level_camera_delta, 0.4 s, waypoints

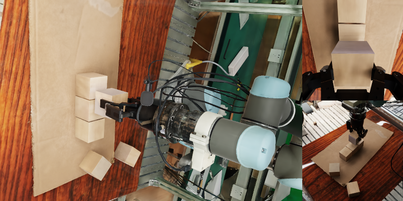R 472 498 -278, 0 100 0, -99 0 14, 59. Camera 622, 73 57 -37, 62 -79 0

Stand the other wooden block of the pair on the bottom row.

R502501495500502500460
